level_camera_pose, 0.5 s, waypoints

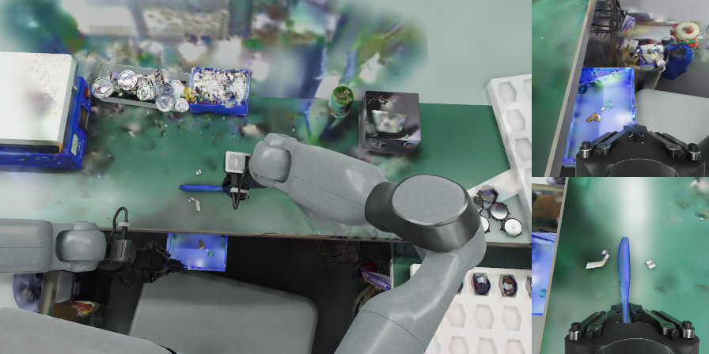R -97 1172 346, -40 91 8, 1 -8 100, 11. L -191 1235 164, 64 77 -3, -4 0 -100, 2. Camera 1184, 0 95 30, 100 0 0
R476793336460591508501492600011 L452809291564577497496500400002

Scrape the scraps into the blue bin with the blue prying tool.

R476794325463592509502491600000 L452809291564577497496500400000
